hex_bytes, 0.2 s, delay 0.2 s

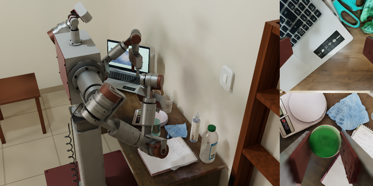R 90 1121 1474, 24 90 36, 84 0 -54, 29. L -33 1195 2011, -1 100 -1, 38 0 -93, 84. Camera 1335, 0 56 83, 100 0 0

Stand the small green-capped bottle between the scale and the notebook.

7D3801838800800800BE7800800800800800800000
